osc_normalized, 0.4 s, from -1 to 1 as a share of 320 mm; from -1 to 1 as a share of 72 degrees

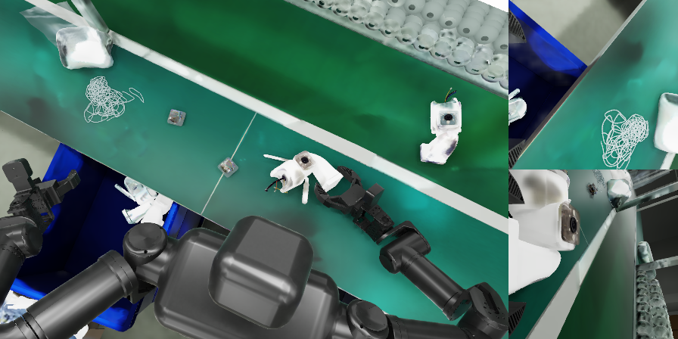R 380 -105 446, 47 84 -27, 81 -53 -26, 94. L 89 637 512, 52 35 -78, 56 -83 0, 94. Camera 85 20 1554, 20 7 -98, 34 -94 0

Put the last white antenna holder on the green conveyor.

[0.005, 0.004, -0.002, 0.001, 0.001, -0.005, -0.03, 0.000, 0.000, 0.000, 0.000, 0.000, 0.000, -1.00]
